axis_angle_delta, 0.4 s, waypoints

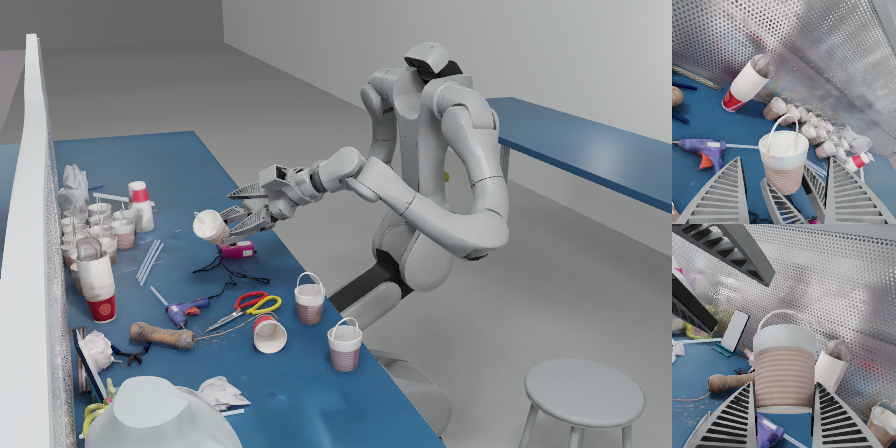R 300 -39 186, 92 36 -17, 40 -87 30, 60. L 281 40 258, 62 -65 -44, -24 -69 68, 87. Base. Camera 732 1594 818, -39 -85 -34, -91 42 0

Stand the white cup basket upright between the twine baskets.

right position: 0.0 0.0 0.0; rotation: 0.68 0.24 0.69 0.1; gripper: 5.8
left position: 4.0 -4.1 -3.1; rotation: -0.29 0.93 0.23 1.1; gripper: 8.9
